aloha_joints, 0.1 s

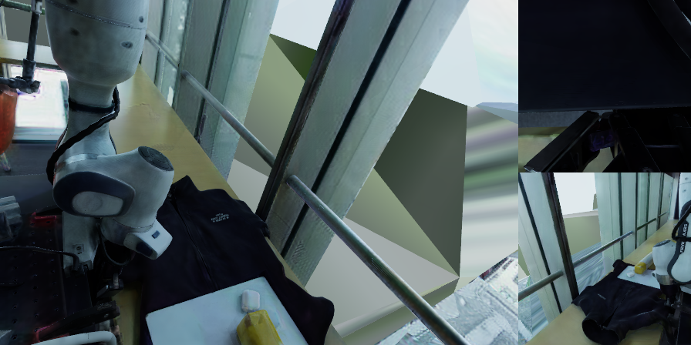R joints 6 43 -1 -139 9 168 -4, 360 30 -1, -25 1 -97, -1 100 1, 32. Camera 305 -414 608, 56 67 -48, 82 -49 29
[0.111, 0.746, -0.013, -2.430, 0.156, 2.939, -0.070, 0.36]

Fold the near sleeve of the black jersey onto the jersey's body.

[0.165, 0.623, -0.076, -2.346, 0.124, 2.566, -0.034, 0.00]
